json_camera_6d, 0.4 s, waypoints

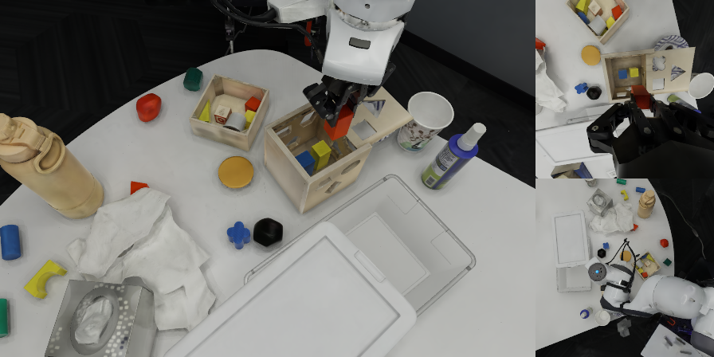R 114 -101 584, 2 43 90, 89 -43 19, 29. Camera 704, 0 -45 -89
{"arm": {"position": [0.114, -0.101, 0.584], "rotation": [-0.465, -0.795, 0.390, 0.885, -0.425, 0.188], "gripper": 0.029}}

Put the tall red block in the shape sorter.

{"arm": {"position": [0.107, -0.077, 0.594], "rotation": [-0.546, -0.752, 0.369, 0.838, -0.488, 0.245], "gripper": 0.000}}
